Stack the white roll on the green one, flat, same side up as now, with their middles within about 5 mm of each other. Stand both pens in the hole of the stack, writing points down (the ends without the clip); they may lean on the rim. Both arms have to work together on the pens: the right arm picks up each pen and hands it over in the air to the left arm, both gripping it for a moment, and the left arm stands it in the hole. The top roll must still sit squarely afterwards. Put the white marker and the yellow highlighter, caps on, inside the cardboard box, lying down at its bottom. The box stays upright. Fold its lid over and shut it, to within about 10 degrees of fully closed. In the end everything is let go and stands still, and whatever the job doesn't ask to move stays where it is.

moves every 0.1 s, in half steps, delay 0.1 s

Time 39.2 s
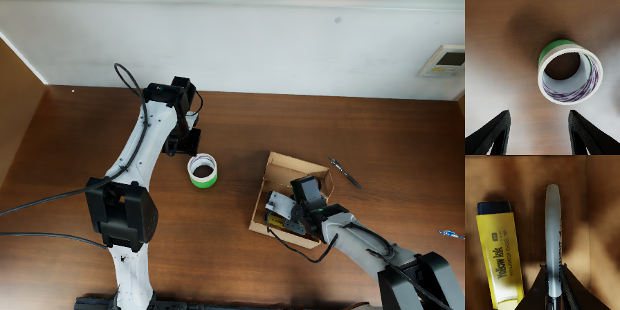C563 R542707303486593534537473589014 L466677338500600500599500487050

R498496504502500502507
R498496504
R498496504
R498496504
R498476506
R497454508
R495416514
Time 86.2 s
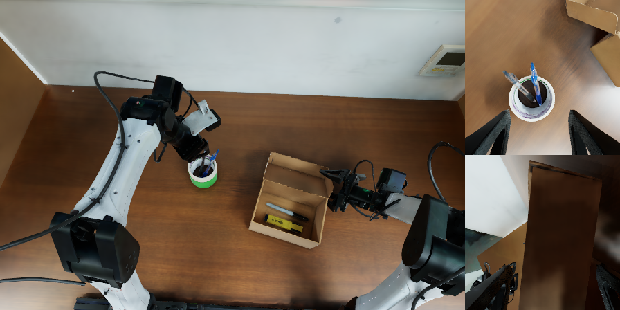C563 R566695324419533549499582443073 L480663337540590520559492420050

R506496506 L502486506
R504494506 L502488506
R504492504 L502496502
R502492502
R502490502
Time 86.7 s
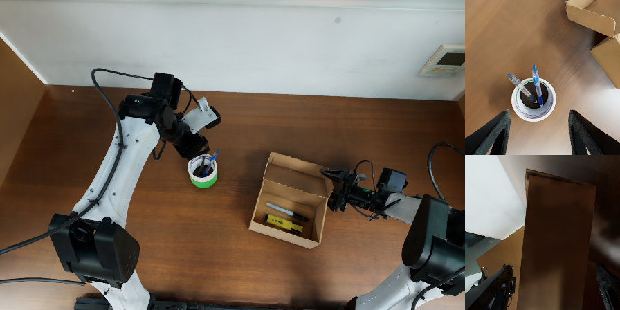C563 R567696325420534549499581442073 L480660337540589521559493420050

R500492502
R500494502
hold
hold
hold
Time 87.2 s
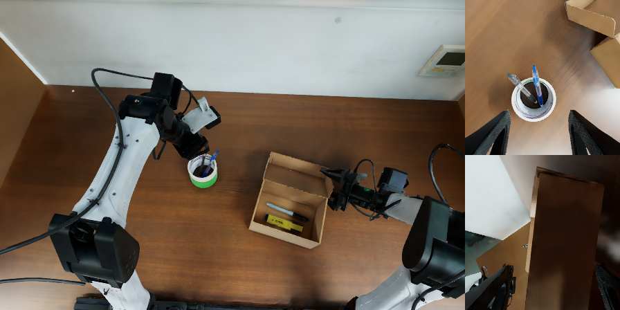C563 R567695325421534550500582443073 L480660337540589521559493420050

hold
R502488506508498497495
R503476512518494493495
R505464516531490486493
R505456520543486481494
R505454518549484477493
R505452516553482476493
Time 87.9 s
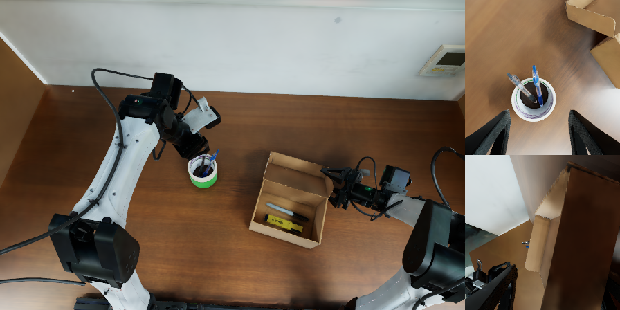C563 R567691326421534551507588453063 L480660337540589521559493420050

R505450512557482476493
R507450510557482476493
R506450506559482476493
R506450504559482476500
R504450500559482476500
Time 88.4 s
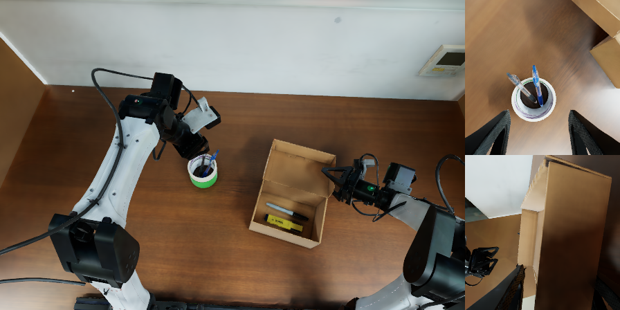C563 R567685326421531553525595482050 L480660337540589521559493420050

R506450498557484476500
R506452494557484476500
R507454489557486476500
R505458484555486476500
R505460482555486476500
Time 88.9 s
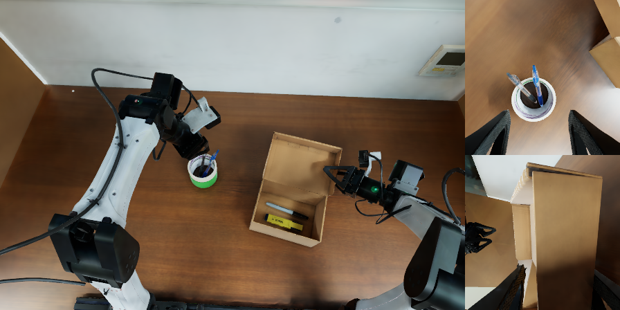C563 R566677325421527555541590515049 L480660337540589521559493420050

R503460478555488476500
R502462474553488476500
R500464470553488476500
R500464470553488476500
R496468466551490477500
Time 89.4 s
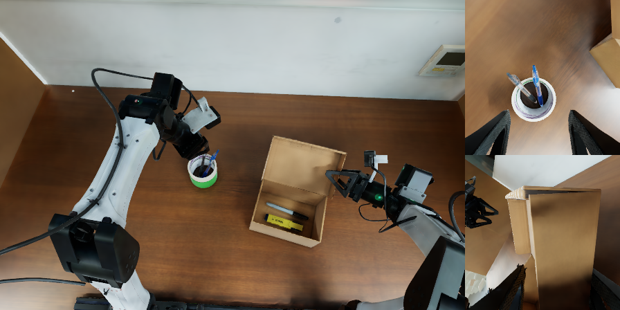C563 R566670321421522557553572545049 L480660337540589521559493420050

R496470464550492475500
R491474462548494473500
R491476460546494471500
R489482461544496469500
R489488461544498467500
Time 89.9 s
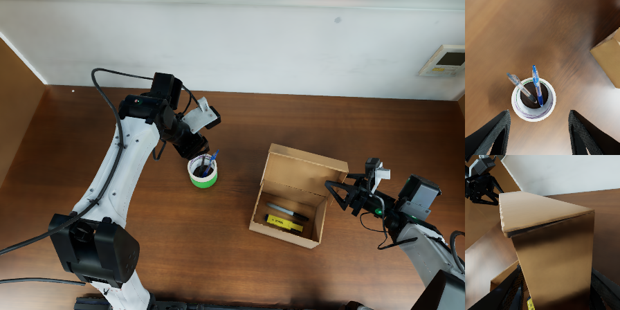C563 R563664313422519560561544566049 L480660337540589521559493420050

R487498463544498467500
R488504465540500467500
R490512467538500467505
R490516471536500466505
R494522472538500463505
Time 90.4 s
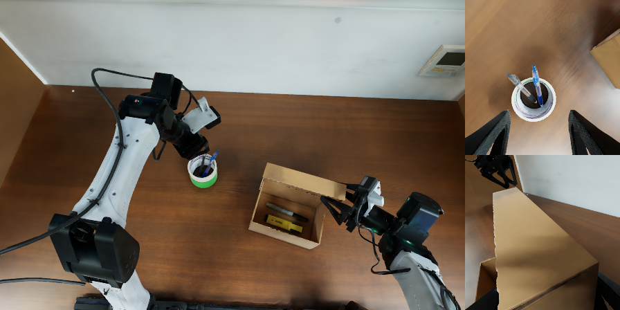C563 R559663304425517564566508575052 L480660337540589521559493420050

R498528472538502463500
R500536470538502463500
R500540468536502462500
R504544468536502462506
R506544470537502459506
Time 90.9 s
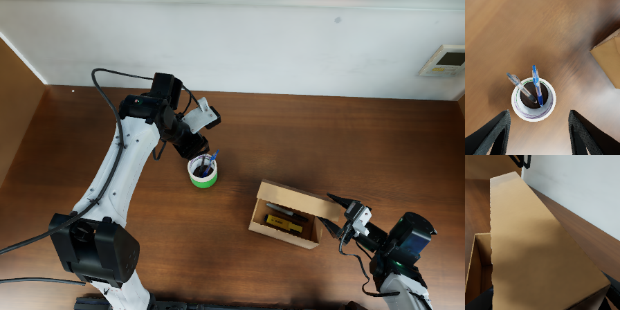C563 R556668297428517567563474573057 L480661337540589521559493420050

R520540473532510464500
R534534476526518468500
R555522480515528479500
R563514484507532487500
R551510489500528496500
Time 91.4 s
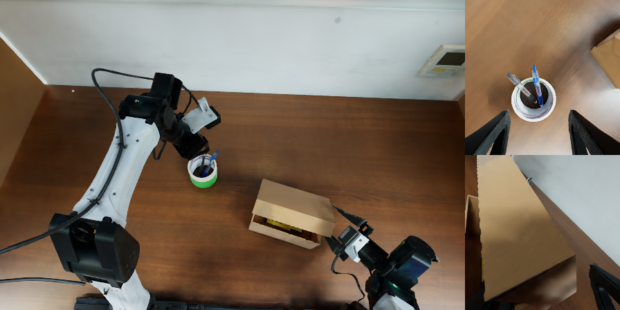C563 R561673291440517578562449559061 L480661337540589521559493420050

R541506489498518500500
R537504489496510502500
R535496490
R532480498508500493500
R530472502511500491500
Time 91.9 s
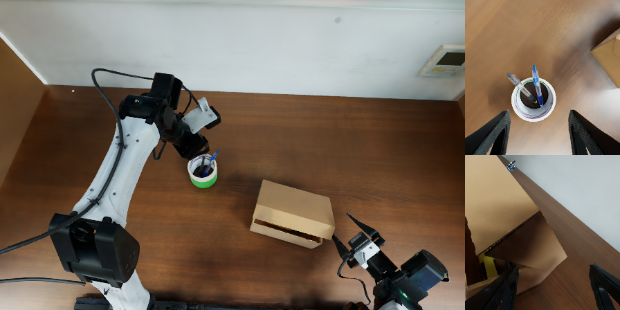C563 R569676287450520584570452553061 L480661337540589521559493420050

R526476500510500493500
R526478500508500497500
R526480502508500495500
R524480502508500495500
R520480503508498497500
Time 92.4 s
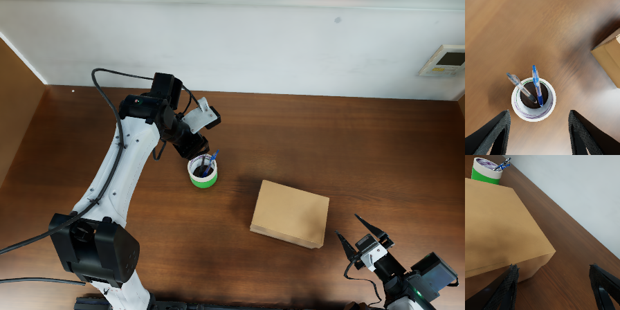C563 R573674287452520585569449551061 L480661337540589521559493420050

R516482503506498498500
R512482505506498498500
R512484505
R512484505
R512484505
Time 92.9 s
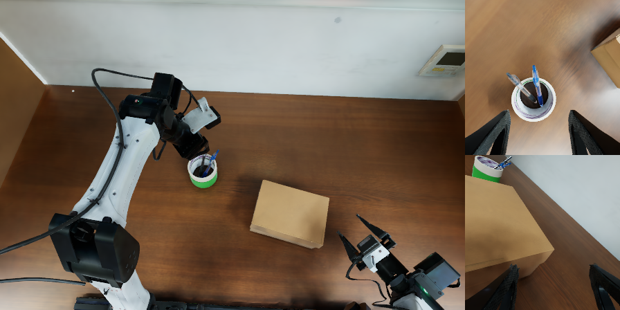C563 R574674286451520585568447551061 L480661337540589521559493420050

R508490503
R504494502
hold
hold
hold
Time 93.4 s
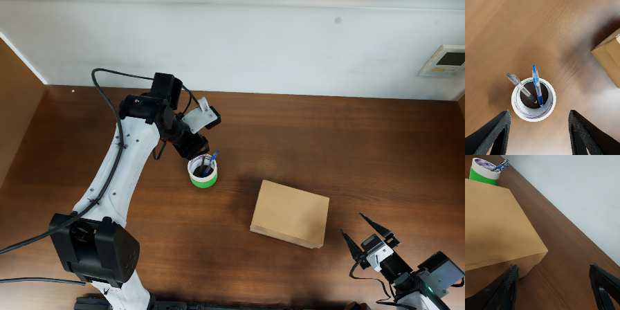C563 R575672287451518585568447551061 L480661337540589521559493420050

hold
hold
hold
hold
hold
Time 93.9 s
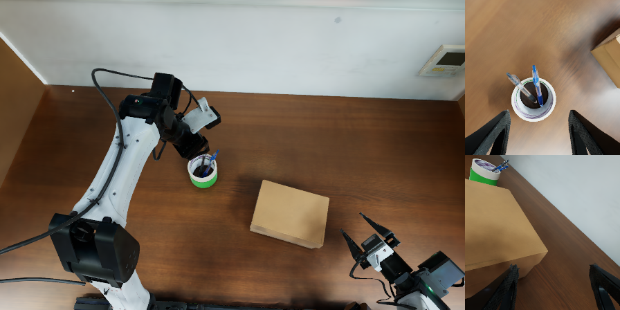C563 R575672287451518585568447551061 L480661337540589521559493420050

hold
hold
hold
hold
hold
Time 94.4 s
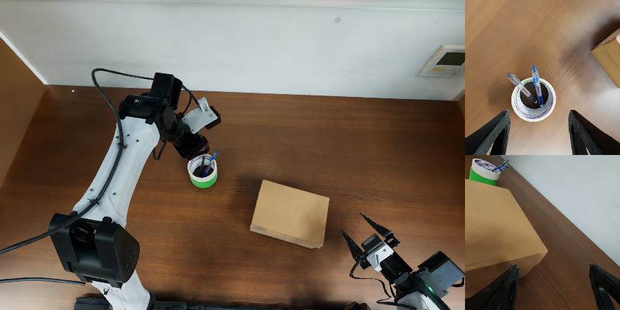C563 R575672287451518585568447551061 L480661337540589521559493420050

hold
hold
hold
hold
hold
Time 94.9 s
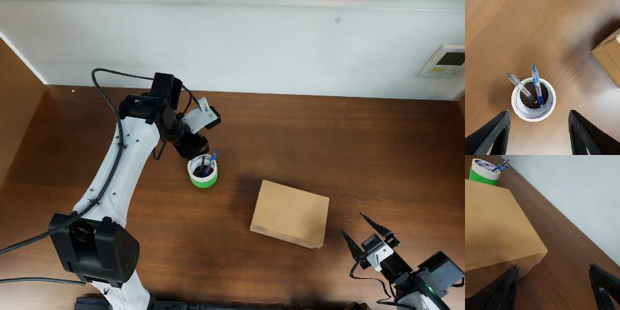C563 R575672287451518585568447551061 L480661337540589521559493420050

done
